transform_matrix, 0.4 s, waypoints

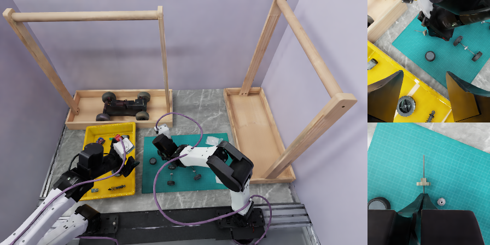R 322 13 34, 68 27 -68, 38 -93 1, 1. L 217 135 200, 61 -66 -44, -77 -64 -10, 66. Camera -156 -49 972, 57 -3 -82, -5 -100 1
right matrix: 0.630 0.379 0.678 0.322 0.264 -0.925 0.272 0.013 0.730 0.007 -0.683 0.034; gripper: 0.001
left matrix: 0.219 -0.765 0.605 0.217 -0.398 -0.636 -0.661 0.135 0.891 -0.096 -0.444 0.200; gripper: 0.066

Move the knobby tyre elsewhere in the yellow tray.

right matrix: 0.629 0.353 0.693 0.329 0.245 -0.935 0.255 0.015 0.738 0.009 -0.674 0.024; gripper: 0.000
left matrix: 0.127 -0.696 0.706 0.223 -0.381 -0.692 -0.613 0.143 0.916 -0.191 -0.353 0.218
